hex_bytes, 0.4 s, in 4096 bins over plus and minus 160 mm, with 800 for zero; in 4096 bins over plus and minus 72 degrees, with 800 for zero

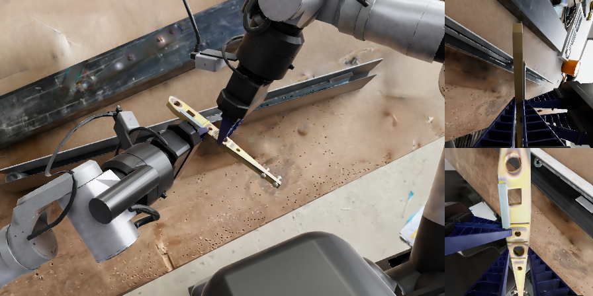R 3 718 157, -43 71 -55, 45 70 55, 31. L -36 713 163, 43 71 55, 44 -70 56, 11. Camera 891, 0 98 18, 100 0 0

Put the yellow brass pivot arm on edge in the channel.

7FC80375080180080789F7FE7FF806800800800FFF
